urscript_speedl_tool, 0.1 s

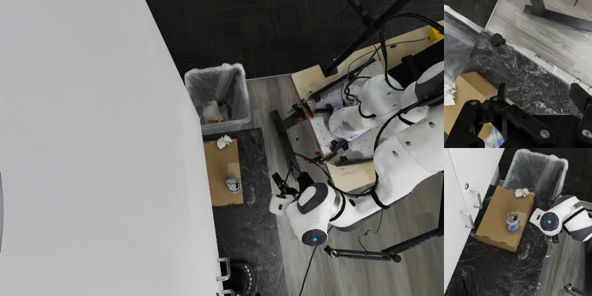R 252 946 -65, -2 92 40, 60 33 -73, 88. Camera 1367, 0 100 8, 100 0 0

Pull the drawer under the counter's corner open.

speedl(in_tool([-0.008, 0.095, 0.187, 0.60, -0.19, -0.66]), a=5)
rq_move(1)
